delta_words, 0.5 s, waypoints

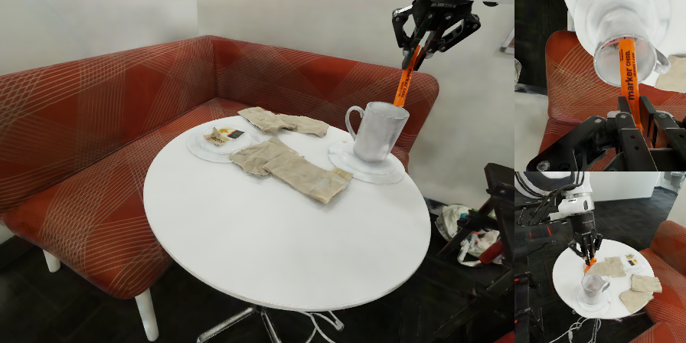R 306 97 506, 13 93 35, -96 3 29, 16. Camera 341, 5 60 80, 100 -8 0

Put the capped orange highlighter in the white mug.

R right 5 up 5 away 22 tipaway 6 cw 4 tipright 1 close 16
